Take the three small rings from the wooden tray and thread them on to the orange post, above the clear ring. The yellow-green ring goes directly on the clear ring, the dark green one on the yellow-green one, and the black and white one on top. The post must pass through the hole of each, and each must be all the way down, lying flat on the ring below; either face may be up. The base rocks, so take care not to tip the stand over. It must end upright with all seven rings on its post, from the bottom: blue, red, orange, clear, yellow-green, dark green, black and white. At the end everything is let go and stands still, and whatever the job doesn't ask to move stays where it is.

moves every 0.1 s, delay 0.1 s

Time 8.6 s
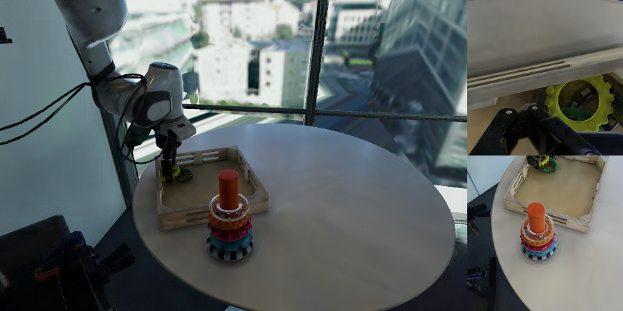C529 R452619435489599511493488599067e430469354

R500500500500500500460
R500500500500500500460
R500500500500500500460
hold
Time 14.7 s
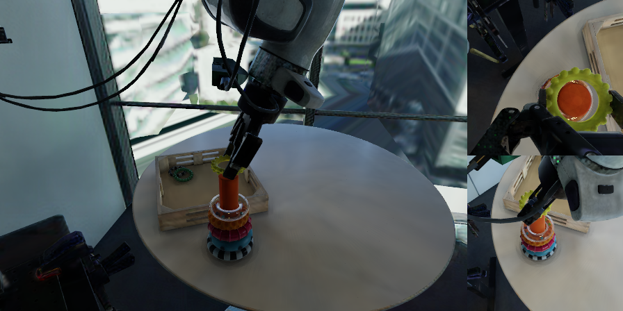C529 R499569363456590496495502600065e433451320

hold
R500504500503501498490
R501509501506500496490
R501512501506500496490
R498513502506501496490
R496512503504502497490
R496511504504502498490
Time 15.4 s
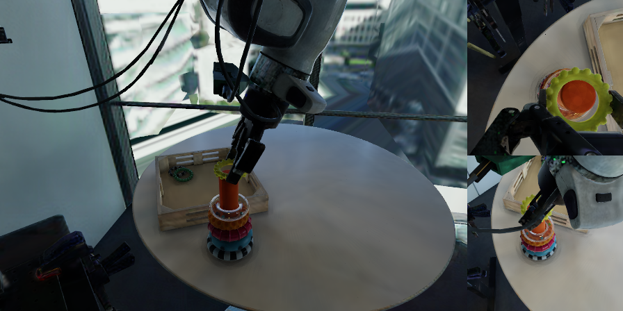C529 R501571362458591498494499600065e433451319

R496510504503502498490
R496510504503502499490
R497511504503501499490
R497512504503501499490
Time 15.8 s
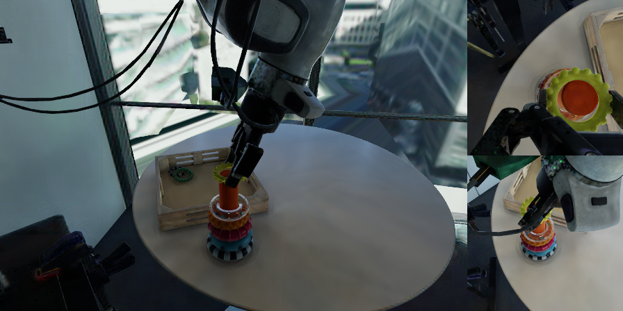C529 R500573362458591498494499600065e433451319

R498516504503502498490
R498519504503502498490
R497524503503502498490
R497525503503502499490
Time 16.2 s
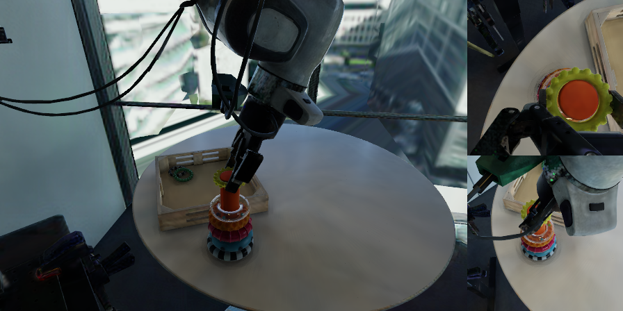C529 R500577362458591498494499600065e434452320

R497524503503502499490
R498518503503502499490
R498515503503501498490
R498513503503501498490
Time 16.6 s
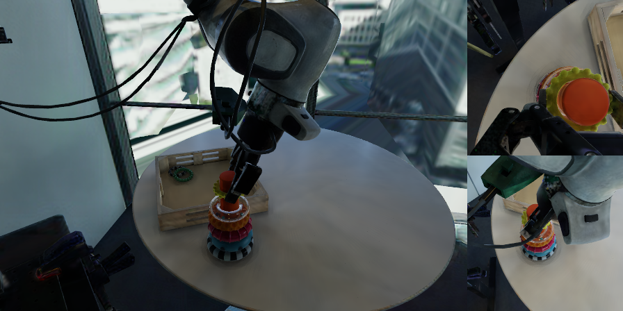C529 R500582362458591499494499600065e437454321

R498513503503502498490
R498513503503502498490
R498514503503502498490
R498514503502502498490
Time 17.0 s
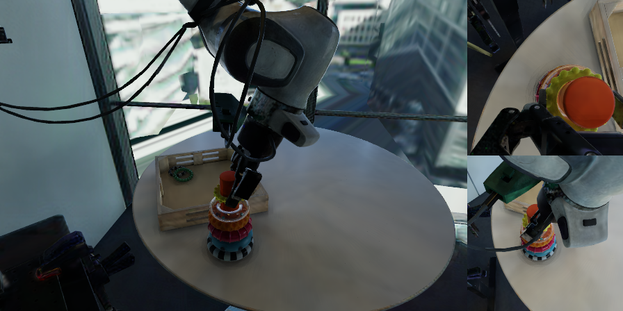C529 R500585362458591499494499600065e438455321

R498511503502502499490
R498508503502502499490
R498505503502502498490
R499504503503502498490
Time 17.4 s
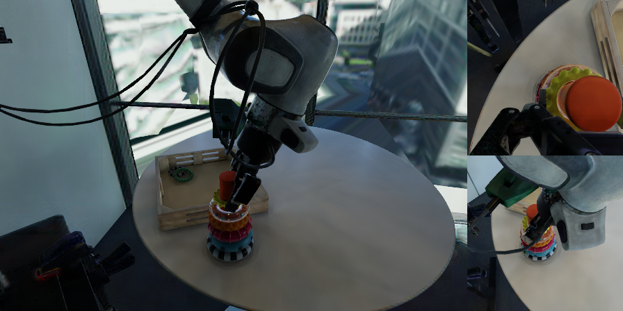C529 R500587362458591499494499600065e439456322

R499503503503502498490
R497502501
R497501500
R498499499
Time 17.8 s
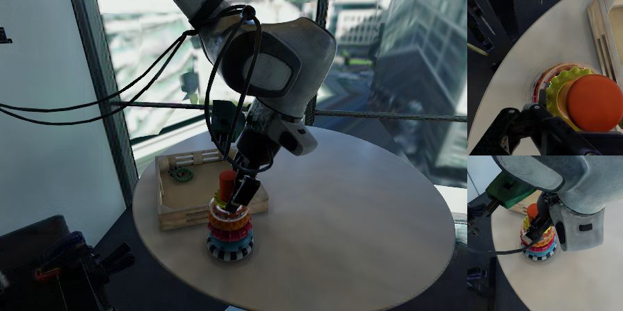C529 R500589363459591501496497600065e439456322

R499497499
R499497498
R499497498
R499497498
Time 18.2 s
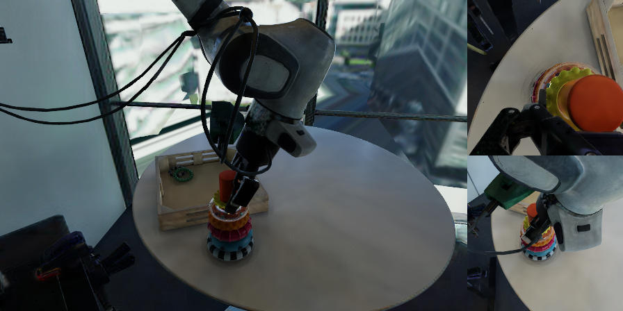C529 R500589363459591502496496600065e439455322

R499498499
hold
hold
hold
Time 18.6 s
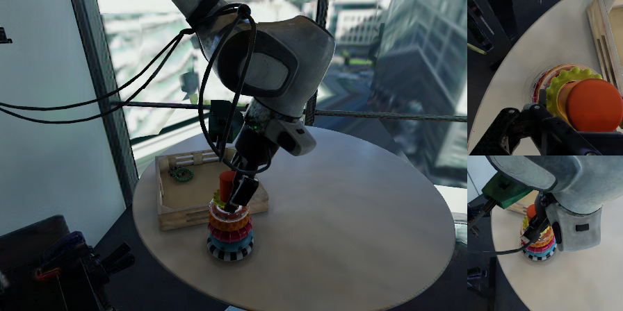C529 R499588363459591502496496600065e438455321

hold
R500500501499499500515
R500500501499499500515
R500500501499499500515
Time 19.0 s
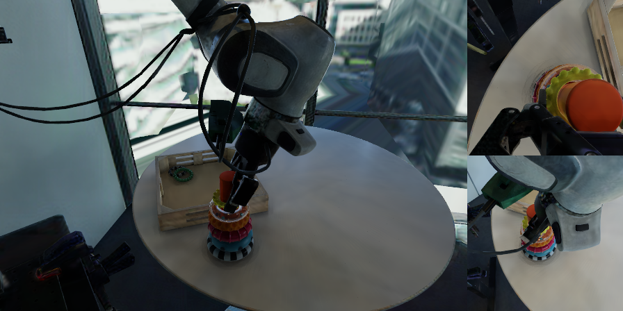C529 R499588363459591502496496600069e438455321

R500500501499499500508
hold
hold
hold
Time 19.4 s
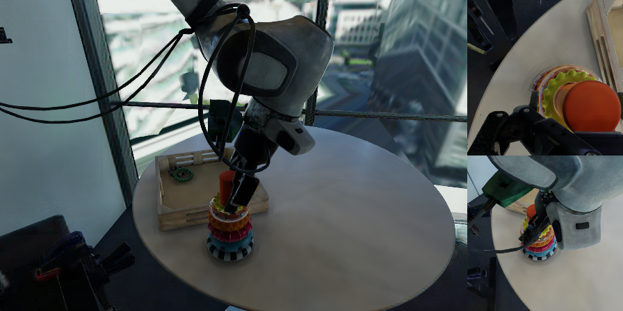C529 R499588363459591502496496600080e438455322

R502500498
R502500498
R502500498
hold
R501486500
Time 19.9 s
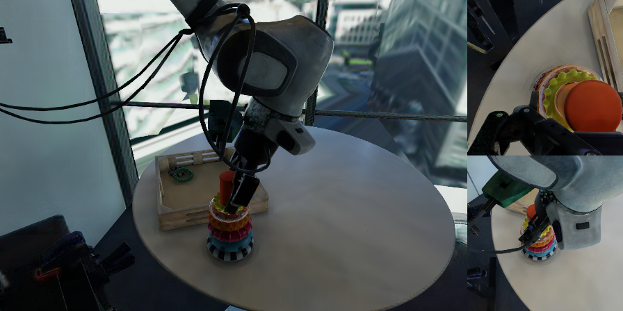C529 R499588363460591501495496600080e438455322

R501472501
R500450501499504500500
R499433501499507498500
R491432515497513495500
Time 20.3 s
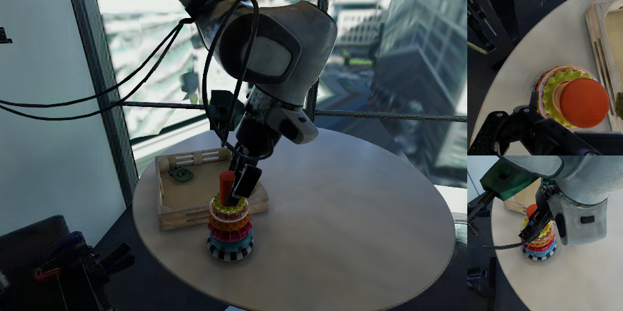C529 R500581363460591501496497600080e435453321

R482439528496517493500
R473464539496518494500
R467487543496517495500
R467504543497517495500
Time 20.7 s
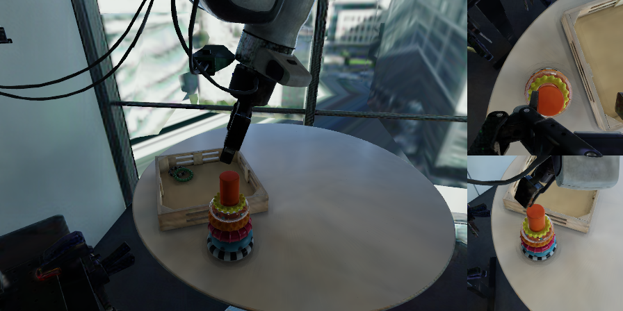C529 R498564371466594503510500600080e425447318

R477510530498513496500
R479512530499513496500
R480510532499515496500
R478510538499516495500
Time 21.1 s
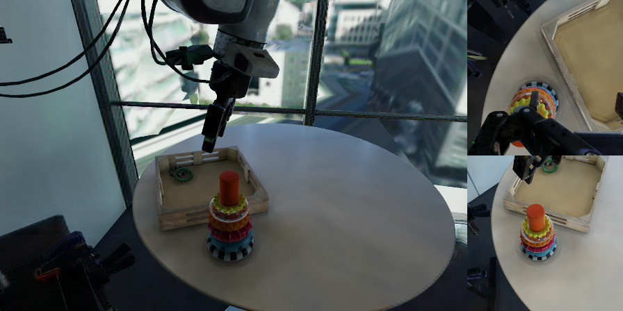C529 R491565381471596503521504598080e421446320

R481507530500513496500
R479508532500513496500
R479508533500514495500
R477510538499515494500
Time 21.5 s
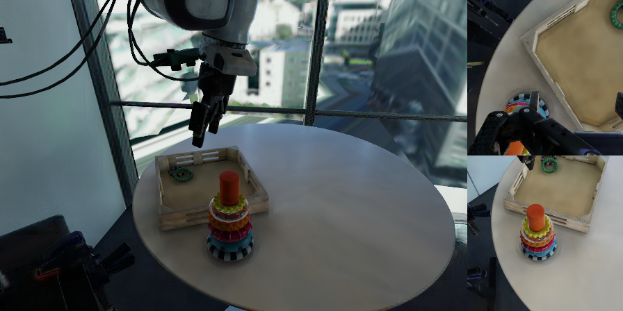C529 R486568391475597504533505594080e419446322

R481508529499512496500
R481512529498512496500
R484516530498513495500
R483521534498515494500
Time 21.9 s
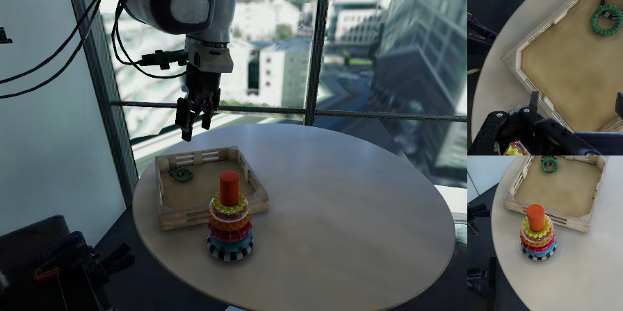C529 R479569401480598505544505590080e418446324

R486519527498511496500
R485524528498511496500
R487527529498513496500
R486531534498515495500
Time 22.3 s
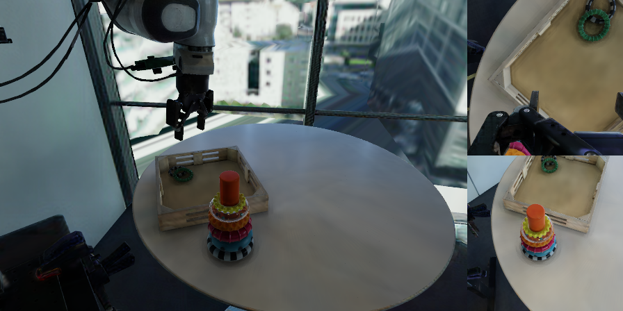C529 R475573410486599504554504584080e418447328

R488526527498511497500
R488530528498512497500
R490533530498513496500
R491537533498515495500
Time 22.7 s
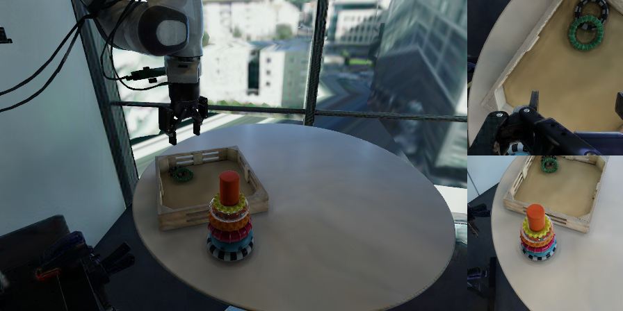C529 R470580417491600502563504578080e419450333

R493531528499511496500
R494533527499511497500
R496532525499511497500
R497532524499512497500
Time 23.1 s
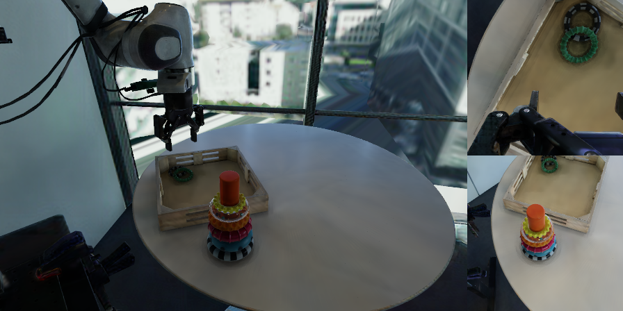C529 R466588423496600501571503570080e421454339

R496530523499511497500
R497526520499509497500
R498522518500506498500
R499519516500504499500
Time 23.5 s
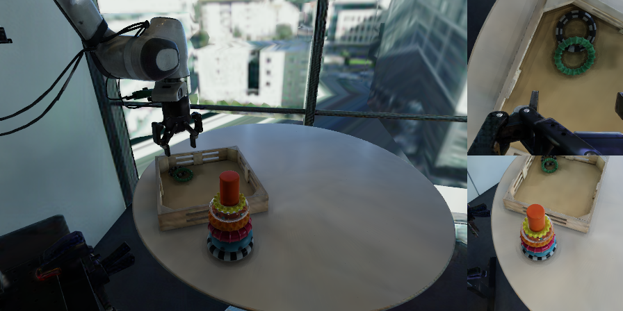C529 R464595428499600499577501564080e422458345

R500517514
R501516512
R500515512
R500515512
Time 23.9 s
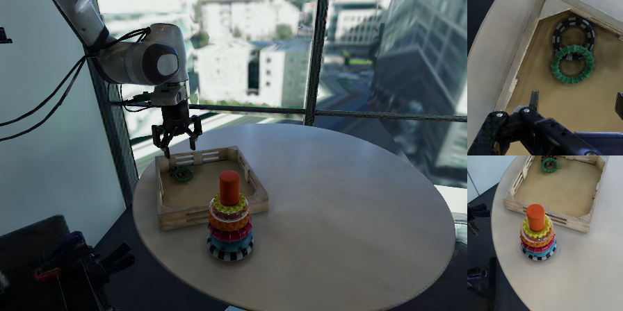C529 R463598431499600499578501563080e422460348

R499515512
R500513510
R500511508
R501509506
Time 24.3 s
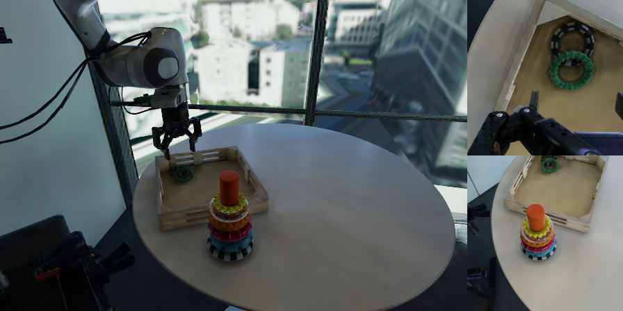C529 R462600432499600499578501563080e423461350

R502508506
R502507505
R501507505
R501507505
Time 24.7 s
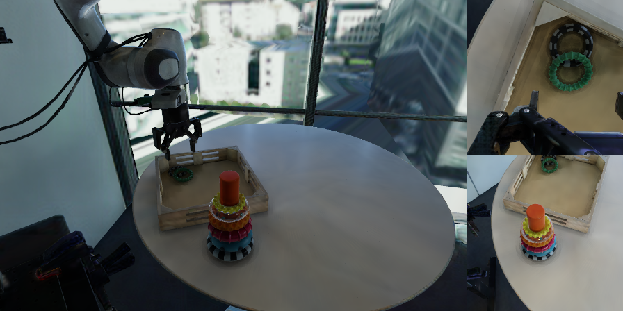C529 R463601433499600499578501562080e423462350

R500505503
R500503502
hold
hold
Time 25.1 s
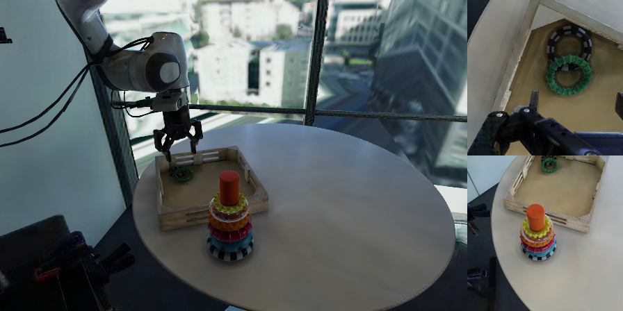C529 R463603434499600499579501561080e424463351

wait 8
R499509500504500505500
R498520501507500510500
R498529500507500510500
R499534498505500508500
R499533499503499505500
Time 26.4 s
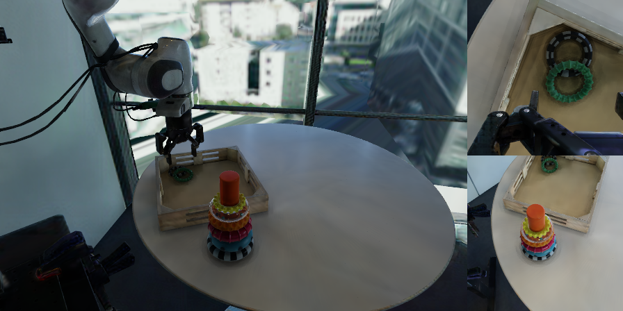C529 R463607434494600503579503561080e427465352

R496522501503499504500
R495517504503499503500
R497513504502499503500
R498512503502499502500
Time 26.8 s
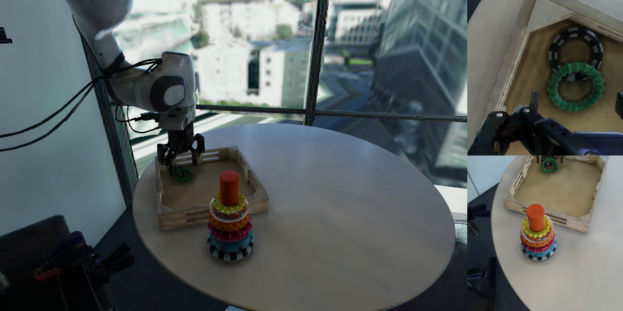C529 R462614433493600504579503561080e430469354

R499513503502499502500
R500513504502499502500
R500514503
R500514503
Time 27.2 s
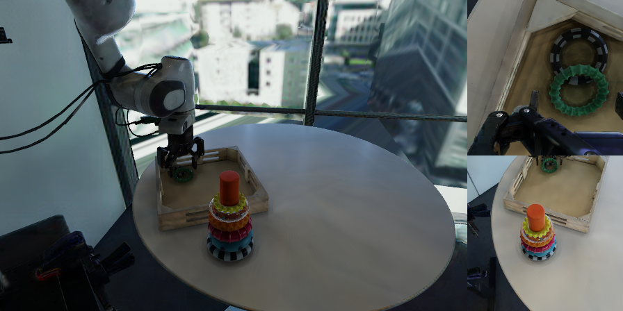C529 R462616433493600505579503561080e430470355

R500511504
R501508504
R501506504
R501504504
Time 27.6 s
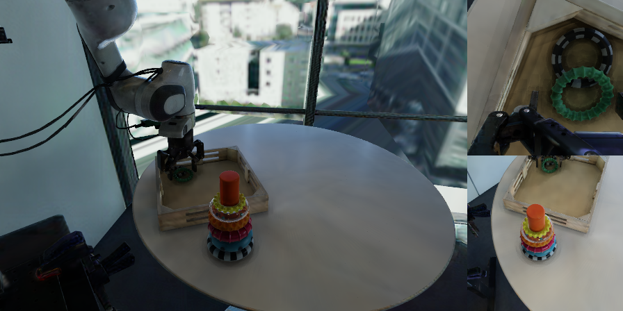C529 R462619433492600505579503561080e431471356

R501504504
R501503503
R501503502
R500502501
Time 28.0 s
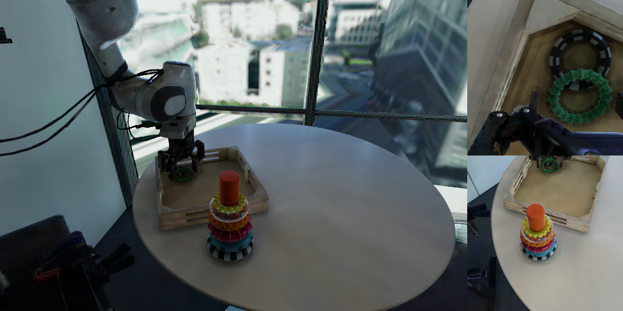C529 R462619434492599505579503562080e431472356

hold
hold
hold
hold
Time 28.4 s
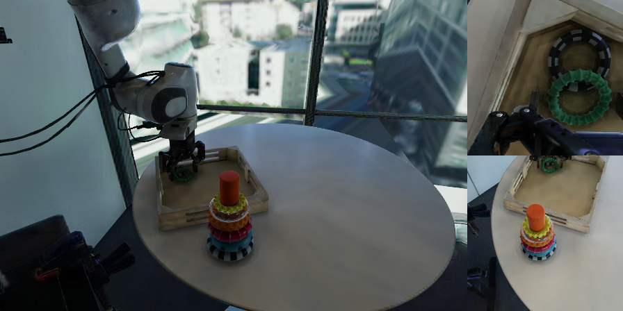C529 R462620434491599506579504562080e432473356

hold
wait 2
R500499499500500500460
R500499499500500500460
R500499499500500500460
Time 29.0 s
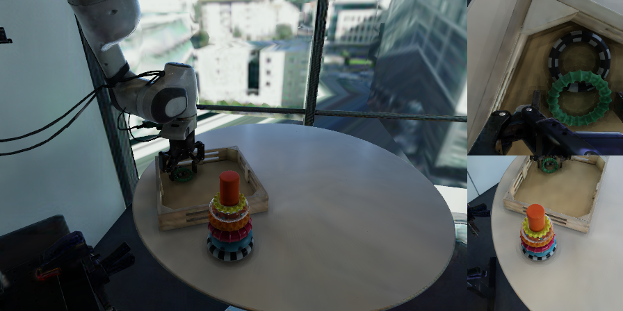C529 R462620434491599506579504562072e432473356

R500499499500500500460
R500499499500500500460
R500499499500500500460
R500499499500500500460
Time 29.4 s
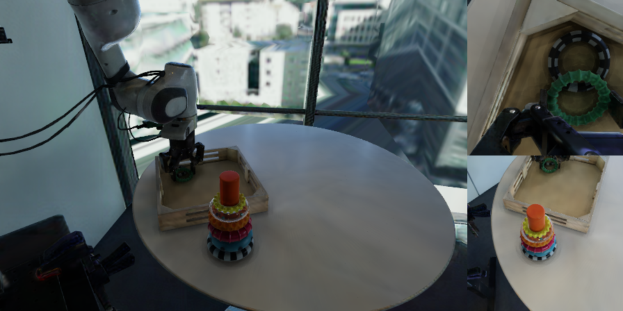C529 R462620434491599506579504562064e432472356

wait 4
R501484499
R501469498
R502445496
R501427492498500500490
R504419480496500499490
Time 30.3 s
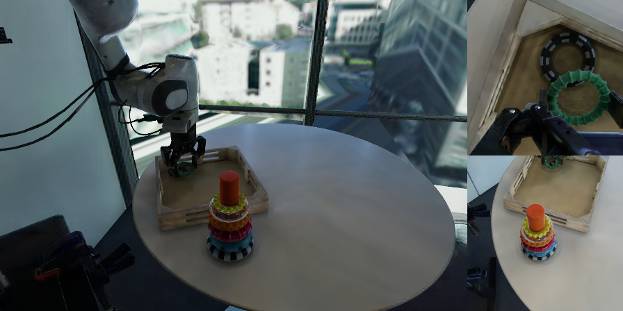C529 R464612436491599508579502562064e430469353

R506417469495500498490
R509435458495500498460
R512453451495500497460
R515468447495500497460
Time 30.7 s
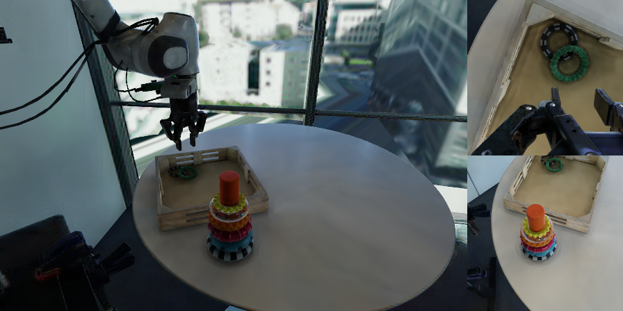C529 R468590431493600506579502562038e424458344

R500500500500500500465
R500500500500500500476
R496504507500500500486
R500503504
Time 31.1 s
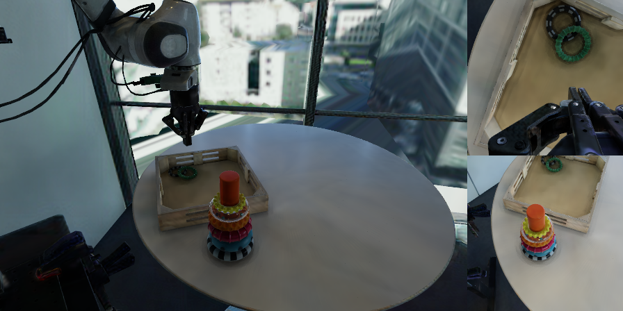C529 R470586426494600505579502562002e422454339

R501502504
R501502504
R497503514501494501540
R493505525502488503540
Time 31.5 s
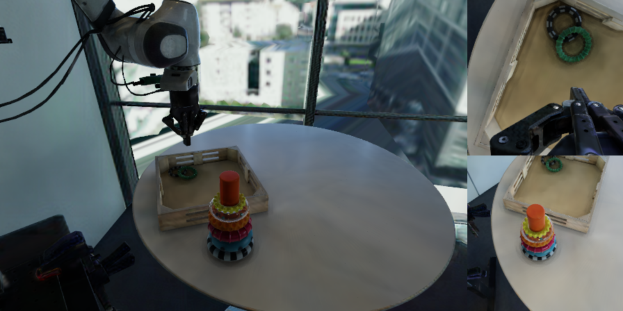C529 R469586426494600505578502562002e422454339

R490513533503483505540
R490521536504480506540
R494521527502485505540
R499525520502486505540
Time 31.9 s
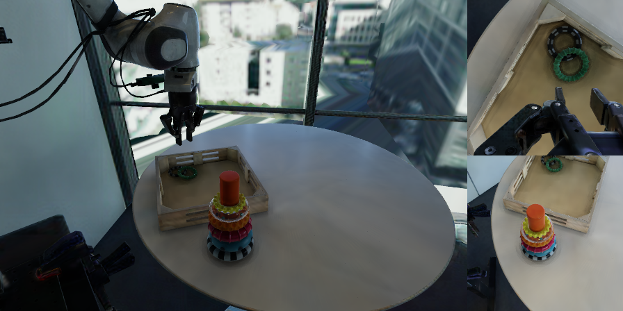C529 R466588433490599507567501574038e424457342

R502525515502487504538
R502524512502487504528
R502520511502490504518
R502518510502492503509
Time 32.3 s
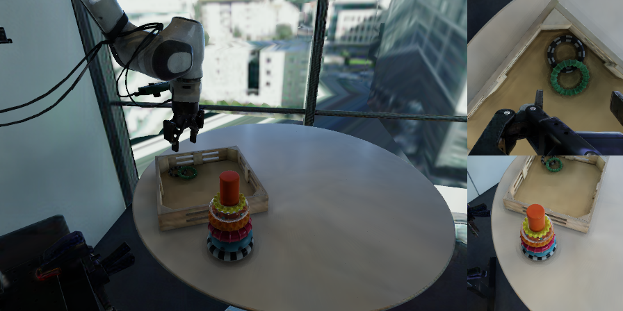C529 R465595436485599507556503583076e428461346

R502515509502494502500
R502514508501495502500
R501513507501495502500
R502513507501496502500
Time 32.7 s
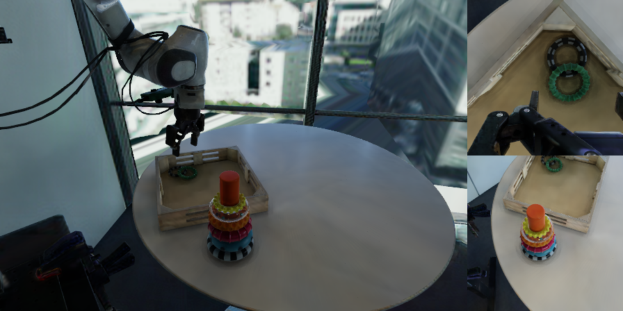C529 R465599437483598507550503586080e431464348

R502513506501496502500
R502511506501497502500
R502508505
R502506505
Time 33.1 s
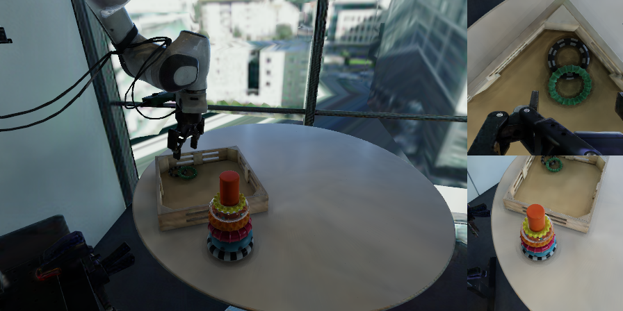C529 R465601437481598507547503588080e433466349

R502504505
R502503505
R502503505
R501503504
